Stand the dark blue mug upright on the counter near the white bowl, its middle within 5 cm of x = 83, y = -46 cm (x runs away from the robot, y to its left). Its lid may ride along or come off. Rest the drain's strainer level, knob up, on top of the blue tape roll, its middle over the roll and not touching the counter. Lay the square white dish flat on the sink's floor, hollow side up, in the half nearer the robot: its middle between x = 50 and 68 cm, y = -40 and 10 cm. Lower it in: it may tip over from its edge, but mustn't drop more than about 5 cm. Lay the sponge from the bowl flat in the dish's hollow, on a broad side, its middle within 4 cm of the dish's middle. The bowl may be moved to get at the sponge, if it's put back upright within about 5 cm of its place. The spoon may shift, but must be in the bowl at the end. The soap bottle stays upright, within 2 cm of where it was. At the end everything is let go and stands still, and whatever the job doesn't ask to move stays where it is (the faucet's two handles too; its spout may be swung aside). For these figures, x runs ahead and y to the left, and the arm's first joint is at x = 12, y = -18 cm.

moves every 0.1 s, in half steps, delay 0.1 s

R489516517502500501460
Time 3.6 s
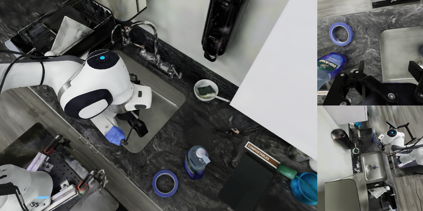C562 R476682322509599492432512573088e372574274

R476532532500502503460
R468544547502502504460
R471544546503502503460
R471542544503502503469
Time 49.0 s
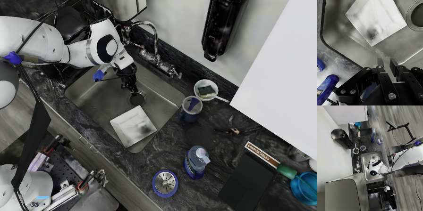C562 R473718380529590468522527594022e399592318

R553486505522528495500
R555490507521528497500
R559494508521528497500
R562500510521530497500
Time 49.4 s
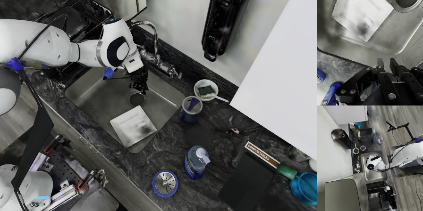C562 R483715381526593475540513591022e402592316

R563502512521530497500
R563502512521528497500
R565500510521528497500
R563502509521530497500
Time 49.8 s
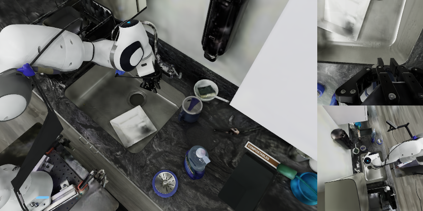C562 R498714382524596486561497579022e408596317

R565502510521530497500
R565504510520530498500
R565502510520530498500
R565502510518530500500
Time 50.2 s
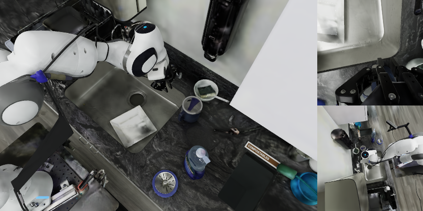C562 R511714384523597495578485561022e414601317

R565504510518530500500
R566504509520530501500
R562504508517528501500
R537504505510518501500
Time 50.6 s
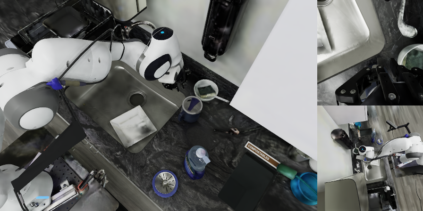C562 R523715385522597503588479542022e419606317

R528504508509514502500
R528502508510516503500
R536502504509516502500
R529504503506512502500
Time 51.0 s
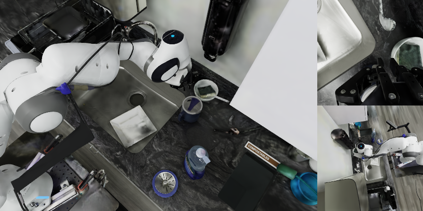C562 R531715385521597507593478528022e423611318

R512502507504506501500
R510500503504506501500
R513502500504508501500
R517502504504508501500
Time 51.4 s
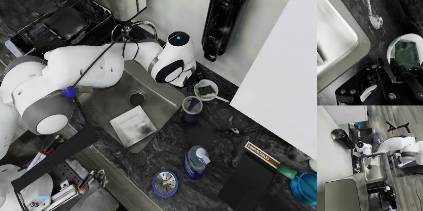C562 R534715385521597509595477522022e426613318

R517504504504508501500
R515502504504508501500
R510502503
R506500502
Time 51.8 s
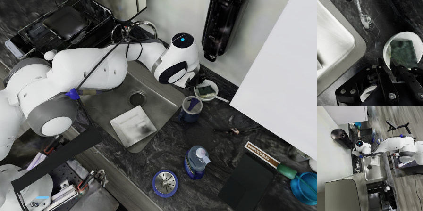C562 R536716386521597510596477518022e427615318

hold
hold
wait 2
R506518505
R514536509
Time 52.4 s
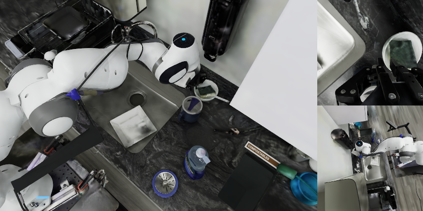C562 R537716386521597510596478517022e428618318

R518550510
R516546509
R509522505
R506510502
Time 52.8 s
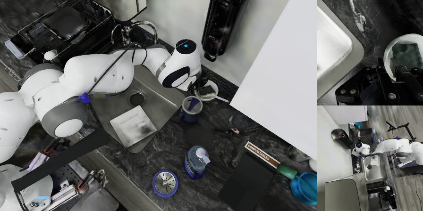C562 R540726387521597510596478517022e431624320

R504510501
R504518501
R505516504
R503506503501500498479
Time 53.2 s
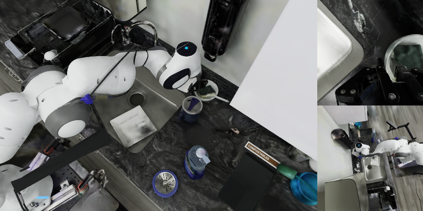C562 R540728388521597510596478517022e431626320

R502500501500500500479
R500498500500500500482
R500498500500500500492
R500500500500500500495
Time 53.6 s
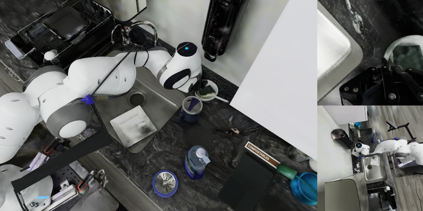C562 R540728388521597511596478517006e431626320

R500500500500500500495
R500500500500500500495
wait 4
R497488497
R494476495
R492466494
R491464495
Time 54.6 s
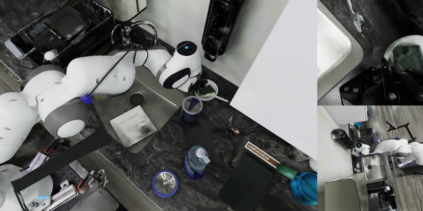C562 R540725387521597511596478517006e431624320

R495480496
R498494499
hold
hold
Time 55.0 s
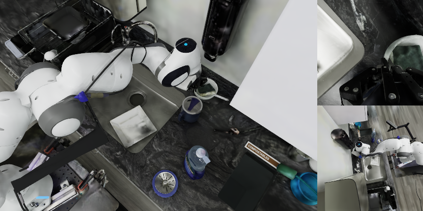C562 R539723387520597510596478517006e430621319

R502496501
R502496501
hold
hold
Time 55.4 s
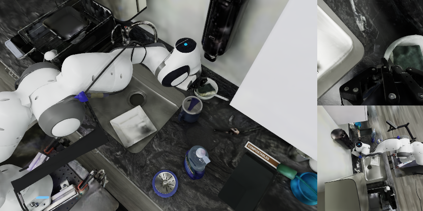C562 R539722387521597511596478517006e429621319

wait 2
R490476502
R481456505500504500495
R462424507500508500495
R452412507499510502495
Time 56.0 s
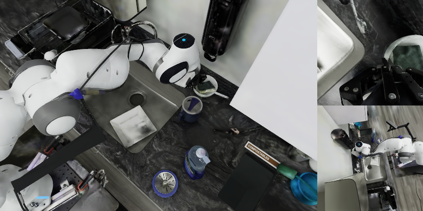C562 R535714388521597511596477514006e425615319

R446408499499510502495
R444414492499512502495
R446442478498512499495
R445462472498510499495
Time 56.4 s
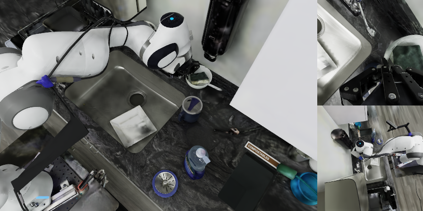C562 R524695387521597509597478506006e415601315

R447478463500510500495
R451480462500510500495
R451488456498510499495
R450494457498510499495
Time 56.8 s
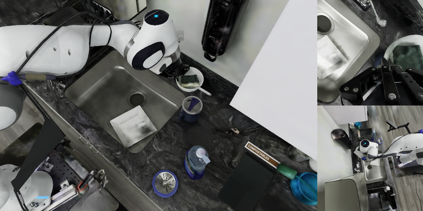C562 R515691380522597507598478500006e407592310

R451500456498510499495
R453500453500510500495
R455504451501510498495
R455506451500510497495
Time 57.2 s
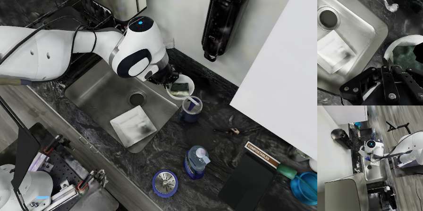C562 R504691370522597505597479491006e398584303

R458510451498510499495
R459512452498510499495
R466516450501510498495
R464520449500510497495
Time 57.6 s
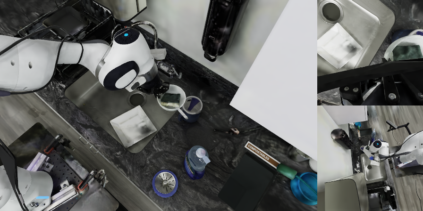C562 R496694360523597504596478485006e393580297

R469526450498510499495
R476530451498510499495
R488540456500510500495
R495546456501510498495
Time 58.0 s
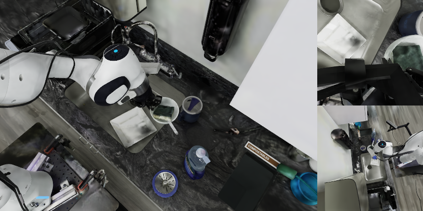C562 R490700350523597501595478477006e390578293

R505550463500508497495
R513554466498506499495
R517556470500506500495
R520552473500506500495
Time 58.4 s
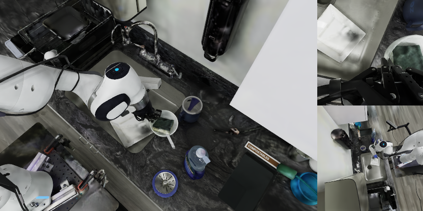C562 R490711341523597500593478471006e393579294

R513530485
R508526491500502500495
R508526491500504500495
R509534486
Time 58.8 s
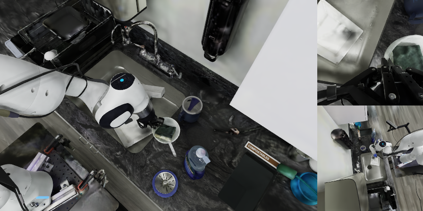C562 R492719337523597499592478468006e398582298

R509524492
R506516500
R502516501
R503518503
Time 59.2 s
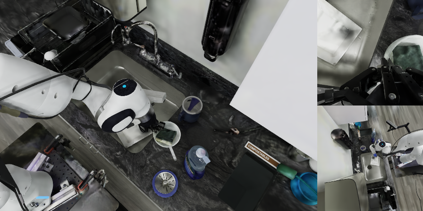C562 R493723335523597499592478467006e400584300

R503516503
R503514503
R504514501
R503514503
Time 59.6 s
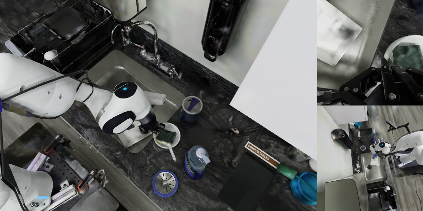C562 R493726335523597499592478467006e402585301

R503508503
R503502503
hold
hold
